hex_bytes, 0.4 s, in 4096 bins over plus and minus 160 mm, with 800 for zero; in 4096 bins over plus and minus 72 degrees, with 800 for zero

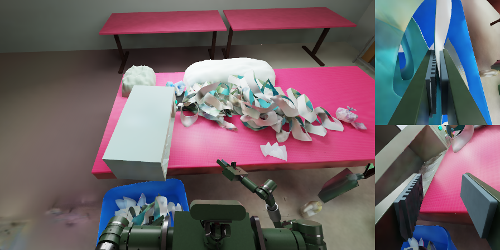R 191 958 526, -60 23 77, 68 65 34, 37. L -172 1200 274, 44 63 64, 80 -60 4, 4. Camera 1132, -1 76 65, 100 1 0

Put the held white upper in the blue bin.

80080080080080080094D78376A892804801803FFF
